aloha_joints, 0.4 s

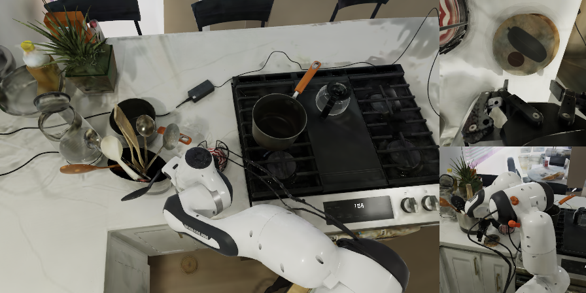R joints -165 -9 165 -121 19 138 -63, 601 36 31, 14 17 -97, -76 65 0, 81. Camera 298 162 1031, 32 -33 -89, -72 -69 0
[-2.877, -0.159, 2.881, -2.117, 0.329, 2.410, -1.102, 0.92]

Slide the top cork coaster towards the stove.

[-2.878, -0.191, 2.855, -2.111, 0.354, 2.446, -1.045, 0.92]
